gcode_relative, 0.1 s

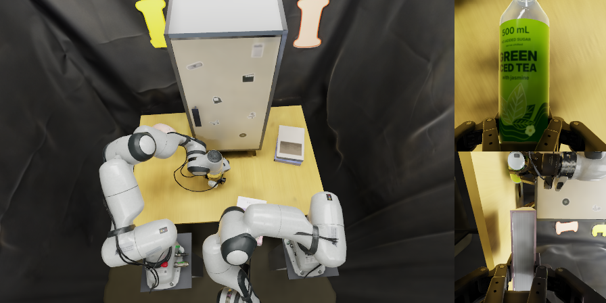R 36 -63 111, 96 -27 -3, 3 0 100, 31. L 386 87 30, 0 7 -100, -40 -91 -6, 58. Camera -134 17 1418, 46 -2 -89, -7 -100 -2

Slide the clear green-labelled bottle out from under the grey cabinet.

T1 G91 G1 X0.0 Y0.0 Z0.0 A0.0 B0.0 C0.0 S0.2
T2 G91 G1 X0.9 Y3.0 Z-0.2 A-0.6 B-0.2 C-4.0 S57.9
